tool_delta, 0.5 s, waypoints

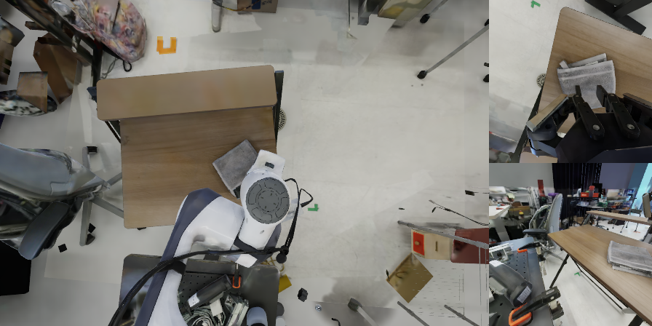R 34 665 -6, 0 100 8, -92 3 -40, 34. Camera 826, 0 100 8, 100 0 0

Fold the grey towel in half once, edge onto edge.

R432442569495504482499
